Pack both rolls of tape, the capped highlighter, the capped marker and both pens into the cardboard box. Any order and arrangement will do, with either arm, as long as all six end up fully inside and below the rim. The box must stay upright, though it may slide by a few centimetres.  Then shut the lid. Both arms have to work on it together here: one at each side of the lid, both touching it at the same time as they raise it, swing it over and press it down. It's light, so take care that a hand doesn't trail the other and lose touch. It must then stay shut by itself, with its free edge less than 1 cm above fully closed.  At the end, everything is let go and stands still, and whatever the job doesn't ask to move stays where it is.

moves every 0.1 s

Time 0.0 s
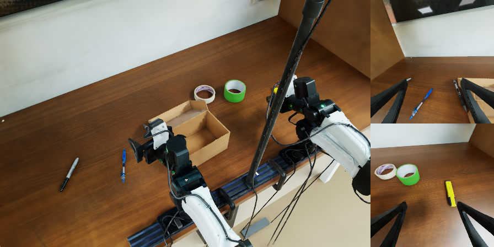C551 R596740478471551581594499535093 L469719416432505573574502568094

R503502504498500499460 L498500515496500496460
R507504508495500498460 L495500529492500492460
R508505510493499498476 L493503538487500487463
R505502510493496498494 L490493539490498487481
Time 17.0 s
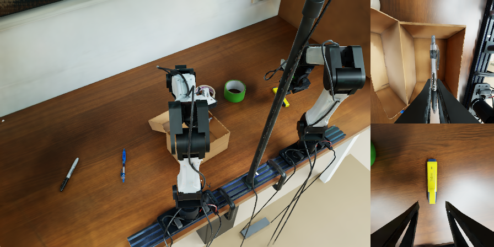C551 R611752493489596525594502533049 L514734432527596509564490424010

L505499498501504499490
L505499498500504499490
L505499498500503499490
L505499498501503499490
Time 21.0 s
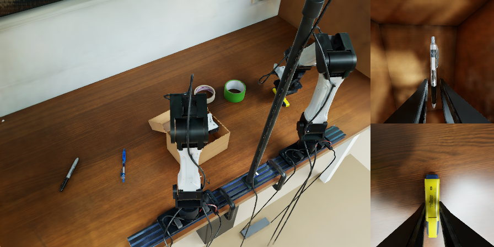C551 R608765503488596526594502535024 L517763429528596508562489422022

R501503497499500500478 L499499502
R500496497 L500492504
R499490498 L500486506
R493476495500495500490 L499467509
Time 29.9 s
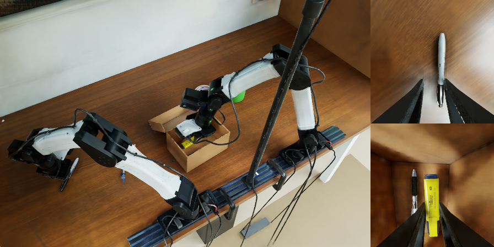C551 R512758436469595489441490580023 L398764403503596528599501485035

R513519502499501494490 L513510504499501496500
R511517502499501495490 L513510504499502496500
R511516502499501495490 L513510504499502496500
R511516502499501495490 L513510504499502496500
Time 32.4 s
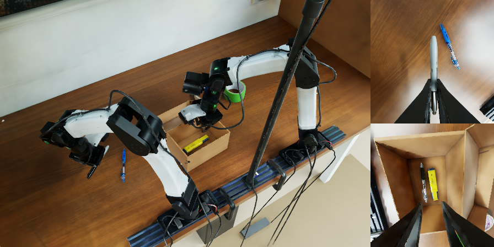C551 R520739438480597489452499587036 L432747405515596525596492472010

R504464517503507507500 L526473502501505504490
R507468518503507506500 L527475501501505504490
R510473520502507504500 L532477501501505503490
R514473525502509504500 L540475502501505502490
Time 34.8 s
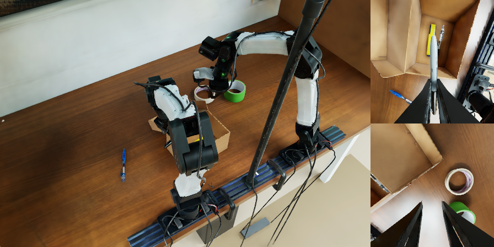C551 R532739479477597500502500600036 L499733421524596515577491437010

R492507521501514501500 L524497512501503501490
R491506520502514501500 L520498513501503501490
R491505520502514501500 L518498513501504501490
R492504519502515501500 L515497514501504501490
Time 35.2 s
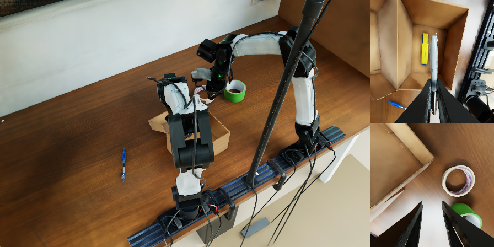C551 R530745484478598501515502599036 L508735424527596511572488431010

R493502518502515501500 L513495515502504501490
R493498515503511501500 L507492514504503502490
R493497515503511502500 L505489515505503502490
R492496515503511502500 L504489515505504502490
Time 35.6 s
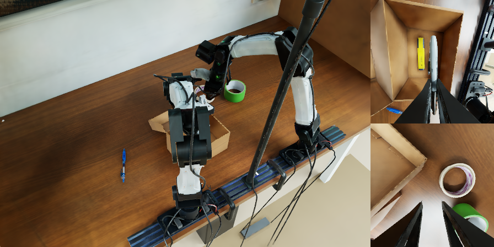C551 R530748486478598502525503597036 L512737426527596507568486428010

R493497514503510501500 L504490515505504502490
R494498513502511501500 L503490515505504501490
R493497514503512501500 L503489515506505501490
R493496513503510502500 L502489514506505501490
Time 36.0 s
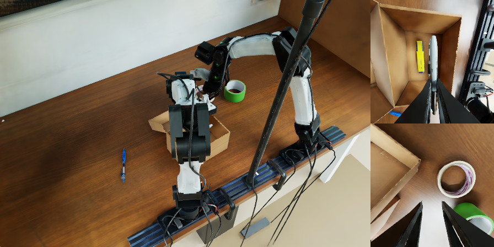C551 R529750487479598503534504594036 L514737427528596505565485426010

R493496514503509502500 L503489514506505501490
R494497514503509501500 L503489514506505501490
R494497513503507501500 L502489514506504501490
R494494511503505501500 L500488512506503501490
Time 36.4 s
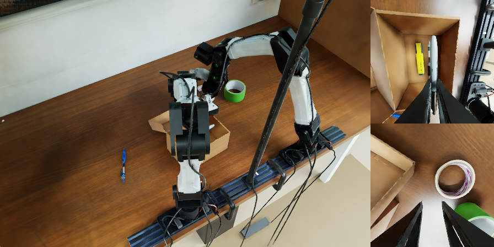C551 R529751488480598504540504592036 L515738428528596504563485424010

R494492510504503502500 L499488512506503501490
R494491510504503502500 L499487512506503501490
R495492510504502501500 L499488511506502501490
R495492509503502501500 L499488511506502501490
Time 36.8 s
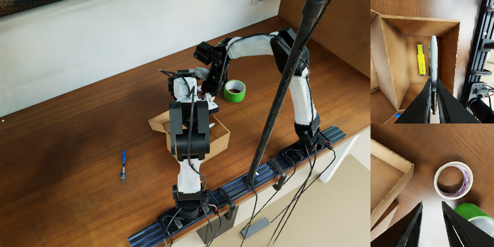C551 R528751489479598506541503591036 L516737429528596506563486423010

R496493508503501501500 L499490507505502501490
R499497504 L499493505504501501490
L499495502
L499496501
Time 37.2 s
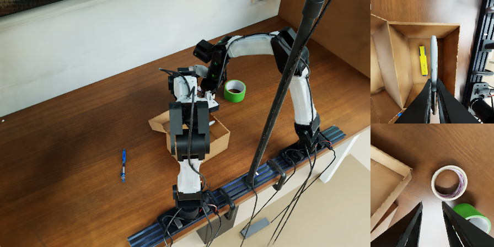C551 R528749491479597508542502591036 L516736430528596507562488422010

L499496501
L499498501
hold
hold
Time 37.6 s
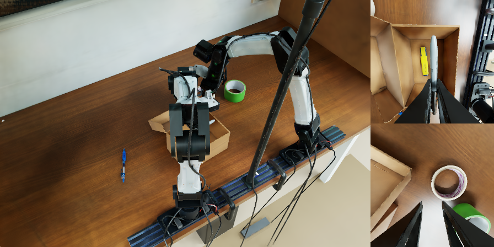C551 R528749491479597508542502591036 L515735431528596509562490422010

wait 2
R495505502 L500513501
R491510505 L502525503
R487518507 L503540495496499500490
R485523507 L503553485492499499490
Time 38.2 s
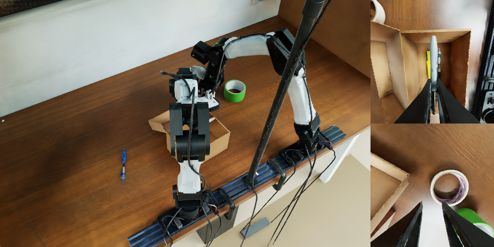C551 R526752492479597508542502591036 L516738435527595517561496421010

R489519505 L502548483490499499490
R491518503 L503548482490499499490
R491517503 L503550485492499499490
R492514502 L503543482491499499490
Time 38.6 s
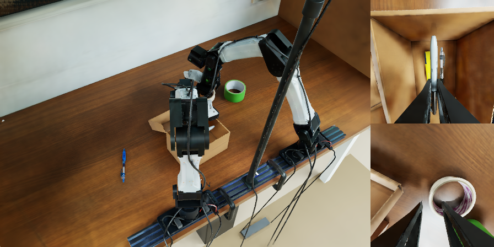C551 R523759494479597508542502591036 L516750436527595517561496421010

R495512500 L503538480490498499490
R495509499 L503532484492498500490
R496506499 L502527484492498500490
R497505499 L501521482491498500490
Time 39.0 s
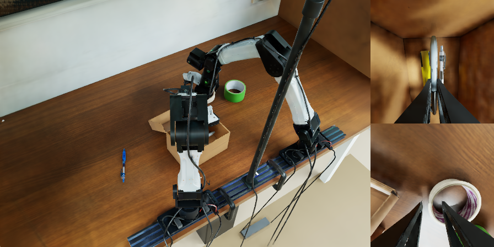C551 R522762495479597508542502591036 L517757435527595514560495420010

R498503498 L500516483492498499490
R498503498 L500515485493498499490
R498502499 L500515485493498499490
R498502499 L500515484493498499490
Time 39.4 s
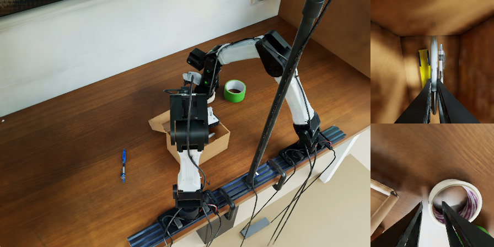C551 R522762495479597508542502591036 L517759433527595512561493421010

R499502498499500500464 L500512487494498499514
R499501499499500500464 L500506493497498499514
R498500499500500500488 L500502497498499500511
R499500499500500500492
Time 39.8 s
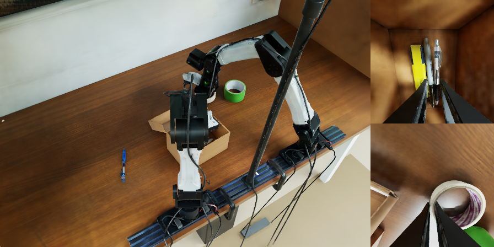C551 R522763495479597508543502590009 L517761431527596509562490422023

R499500499500500500492
R499500499500500500492
R498493499 L501494502
R497487500 L501487504
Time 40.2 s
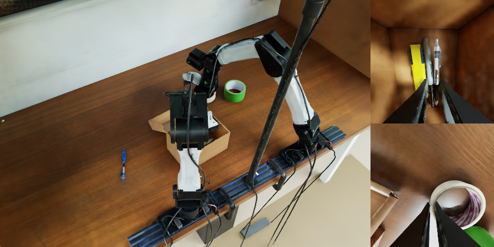C551 R522763495479597508543502590009 L517761431527596509562490422023

R496472500 L500470508501499500500
R494459499 L499453515504498500500
R493445496 L495437519507494500500
R492433493502499503492 L492427519509491501500
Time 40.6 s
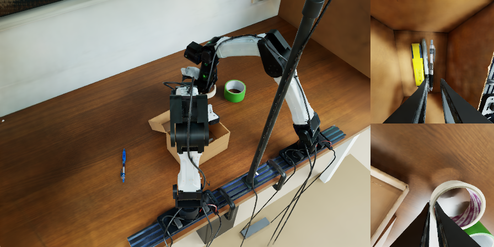C551 R521755494483598505543503590009 L517752429527596503563485424023

R493426490503499504492 L477435511509488501500
R493420489505500506492 L461447503509486502500
R493425486505500507492 L454463495507487502513
R495434483505500507492 L457472493507491502513
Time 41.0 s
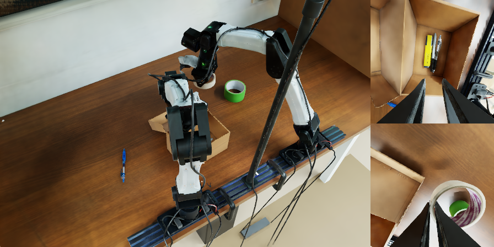C551 R519736490483599504542503591009 L508737428525596510575487435030

R497447483504500505492 L464478494507495502506
R499456476503501504492 L464482493507496502500
R498460470504501504492 L462484492507495503500
R500464471504501504492 L467486494506496503500
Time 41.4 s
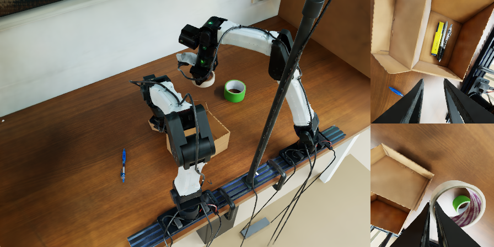C551 R517726480483598504540503591009 L494734423523596514583488445035

R500470468504501505492 L467490492506496503500
R502477466503502504492 L464494490506495503500
R505484471502502503492 L471495492505497503500
R505492468501502502492 L473500490504496502500
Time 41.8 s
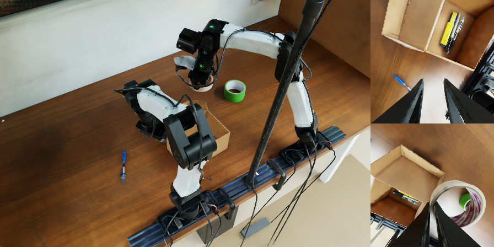C551 R515722470480598506540503592009 L483734420520596518588490453035

R506496466501503501492 L470505489504495502500
R507495474 L476505491503496502500
R506495473502502502492 L478508491502496501500
R506496472502502502492 L475512490502494501500
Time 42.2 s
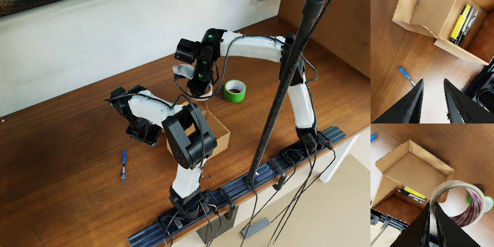C551 R514724460481598506540503592009 L474736417517596522592493461035

R508498466502502501492 L471516487501491501500
R506498465 L472517487501491501500
R507499469502502502492 L474516488501491501500
R507499472502503502492 L475516488501491501500
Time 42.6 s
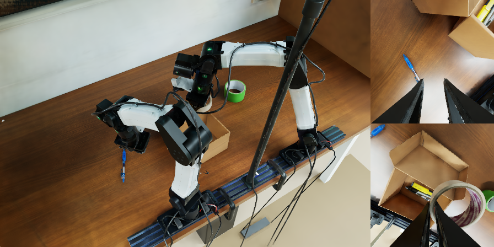C551 R513727449481598506539502592009 L466741414513596525596494472035

R507499474502503502492 L478515488500490501500
R506498475502502502492 L480515489500490501500
R507498478502502502492 L481514490500489501500
R507497480501502502492 L482513490500488501500
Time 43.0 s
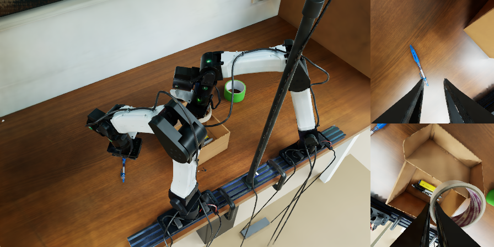C551 R512730439481598506539502592009 L458747411508596527599496485035

R507497483501502502492 L484512490499487500500
R507496485502502502492 L485511491499486500500
R508495491502502502492 L490508493499490500500
R507495493502502502492 L491507493499489501500
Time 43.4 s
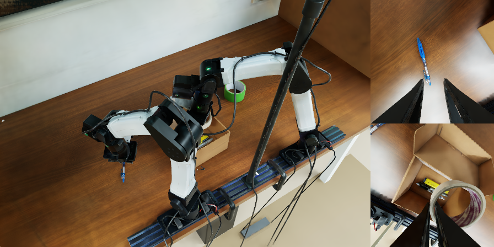C551 R512732433481598506540502592009 L454750409504596528600496496035

R507495494 L491506493499489501500
R507494495 L492505493499490501500
R508495495 L493504493499490501500
R507495495 L493505494499490501500
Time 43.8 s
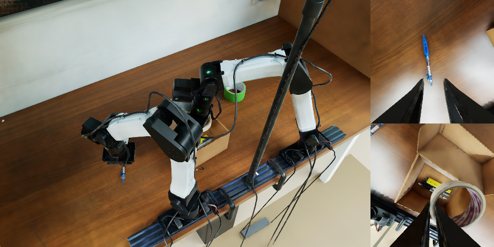C551 R512732431481598507540502591009 L452751408501596529600497506035

R507495496 L494504494498490501500
R507495495 L494503495498491501500
R507496495 L494503495498492501500
R507496496 L495502495499493501500
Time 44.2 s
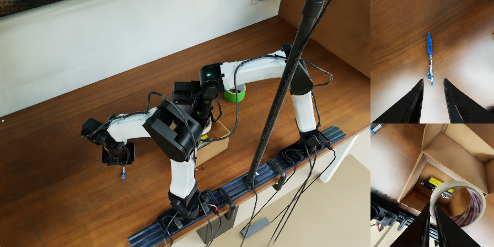C551 R512732428480598507540502591009 L451752408498596528599498513035

R508496499 L497502495499495501500
R508496501 L497502495499497501500
R508495503 L497500496
R507495502 L496500496
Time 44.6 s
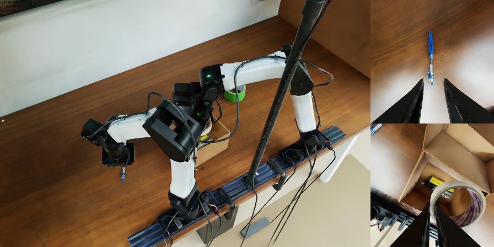C551 R512733427480598507541502591009 L451753407498596528599497516035

R507495502 L497500497
R506494502 L498499498
R503493501
R501495501
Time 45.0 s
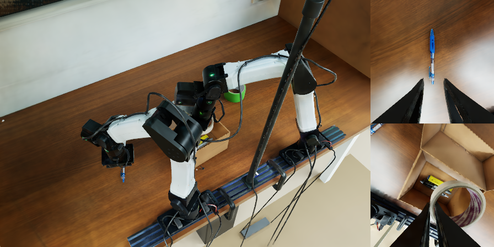C551 R513731428479597508541501591009 L450753407497596527599498517035

hold
hold
hold
R503512497 L499503504
R505523494 L499507507
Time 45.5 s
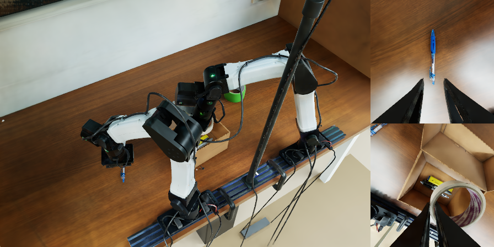C551 R514733428478597509541501591009 L450753407496596528599500517035

R509534499 L499514511
R510538506 L500522513
R508525508 L504520510498501496500
R510520516 L505520509498501496500
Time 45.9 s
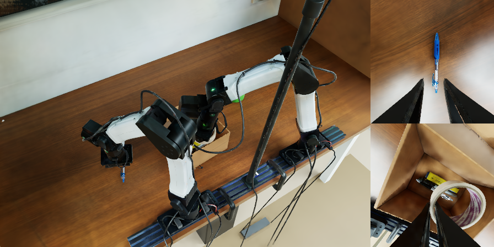C551 R517745427479597509541501591009 L448757410495596528598500518035

R510518527 L503521511
R510515525 L504519510
R507522516 L507519507498501497500
R501530508499497500492 L505518507
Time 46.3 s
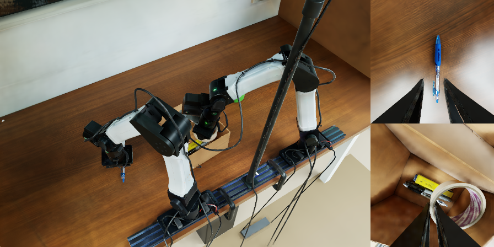C551 R518751434477597510543501590009 L447762412495596528598500518035

R500531504499497498492 L505518507
R500529502498497496492 L506516505499501497500
R500524502498498495492 L506511503
R503520502498498495492 L505507503
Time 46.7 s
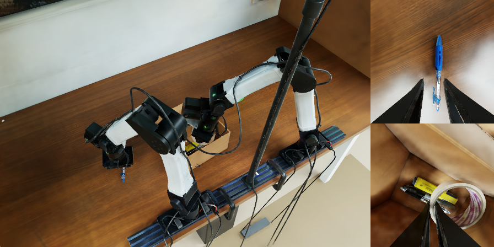C551 R517755434476597510541501591009 L447765413495596528598500518035

R504516502498499496492 L505506503
R504514502498499496492 L505506503
R504514502498499496492 L505506503
R503513502498499496492 L505505503
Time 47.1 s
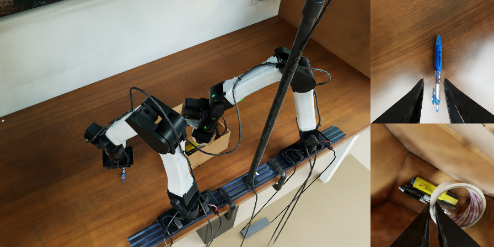C551 R518757435477597509541501591009 L448766413496596528598499518035

R503511501498499496521 L505504503499501498464
R501507500499499498521 L503502502500501499464
R500502499499499499515 L501501501500500500488
L501501501500500500490
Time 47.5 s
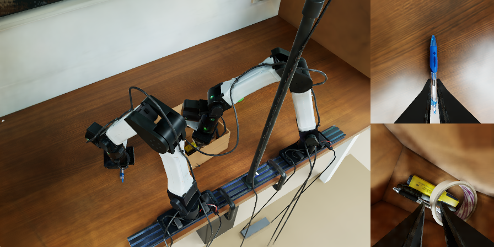C551 R518759435479597508541501591028 L448766414496596527598499517010

L501501501500500500490
L501501500500500499490
R496493501 L501495500
R493486501 L500489501
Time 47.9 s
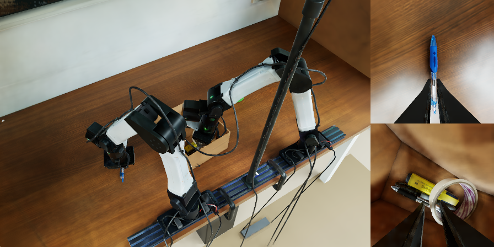C551 R519759435482598508540500591028 L449766414497596527598499517010

R489468501 L503476501500503499490
R487452501501499504500 L503463502501506500490
R490438505501498506500 L506449503503510502490
R493426509501497508500 L508439506506514505490
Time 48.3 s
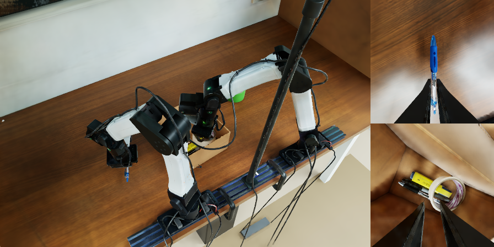C551 R520749435487599507539498592028 L455759411506597522599491514010

R499431520501497510500 L511443507507514506490
R503444528501497511500 L511451507507514505490
R511459533501497509500 L512458505506513504490
R509471522501497506500 L505467506506510504490
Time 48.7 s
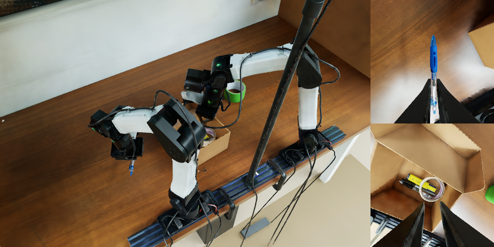C551 R522735445481598508540500592028 L461748410509597523599490502010

R512475521501496505508 L507468506506510504490
R517478524501495504508 L511466506505510503490
R521477531501495505500 L516463505505511503490
R517481521501496504500 L507468507506508505490
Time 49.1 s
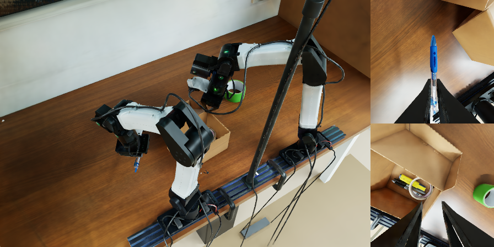C551 R527731455479597508539501592036 L467742409513597522599488494010

R518484519501495503500 L509471508506509505490
R520487522501495503500 L515472507505510503490
R523487527501495503500 L519471507505511502490
R524487530501495504500 L520472509506511503490
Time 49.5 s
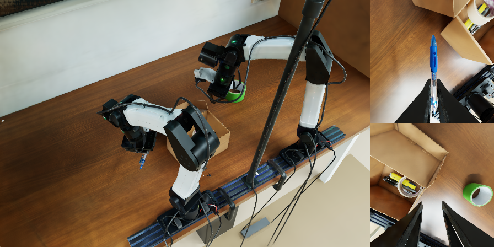C551 R533729465478597508537501593036 L474738409516597520598487485010

R524490529501494504500 L523474510506512502490
R522492524501494503500 L521476509506510502490
R521495525501493503500 L523479511506510501490
R521496526501493504500 L525482512505511501490
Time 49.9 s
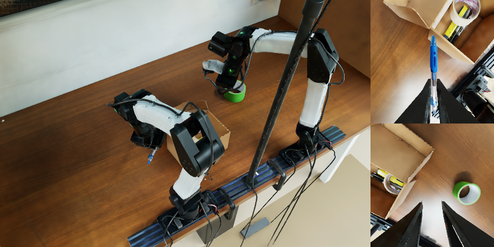C551 R539729474477597507535501594036 L481735411519596519596487474010

R518496522501494504500 L522484510505509501490
R516498522502493505500 L522486510504508500490
R516500524502493505500 L525488511503509499490
R514500518502494504500 L521489509503507499490
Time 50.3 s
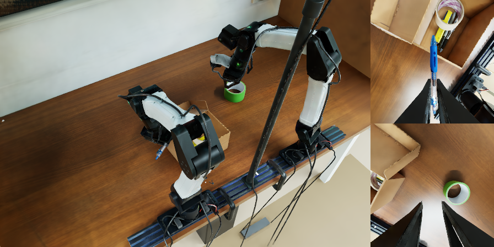C551 R546730484475597507533502594036 L489733414522596517591486462010

R514502519501493503500 L521490510503507498490
R515507521501493503500 L524491511502509498490
R517511526501494503500 L527492514502511497490
R518516525500493502500 L526493515502511497490
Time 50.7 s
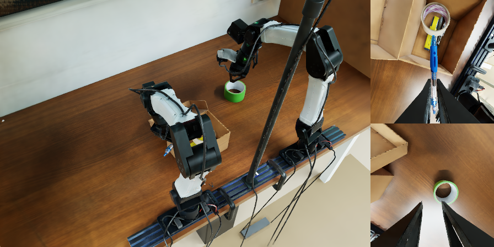C551 R552731494472596508531501595036 L497734416526596514586484452010

R516517521499493502500 L523492517502511497490
R514516520499492502500 L521491518502512497490
R512515518499493503500 L519490519502512497490
R511514518500493503500 L518491519502512497490
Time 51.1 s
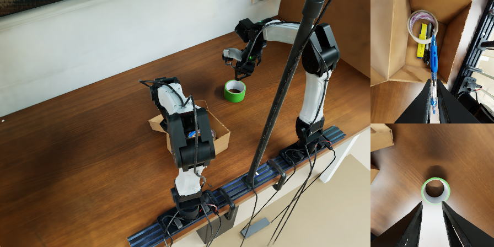C551 R559738503471595506526502596036 L505735420530595506577479440010

R509511517500493503500 L517491518503513497490
R508510515500493503500 L516491518503514497490
R505508515501493504500 L514491517503515497490
R502504515502494504500 L512491515503515497490
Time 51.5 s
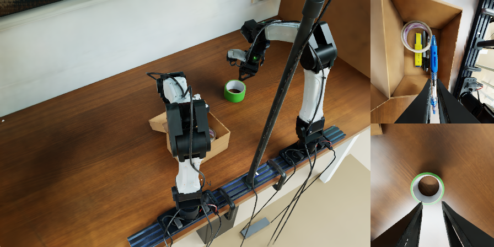C551 R564743508470595503522503597036 L510736424533594499568476431010

R499500511502495504500 L508491511503511498490
R498498511502496504500 L508490510504511498490
R497496512503496504500 L507490510503511497490
R497496512503497504500 L507490510503511497490
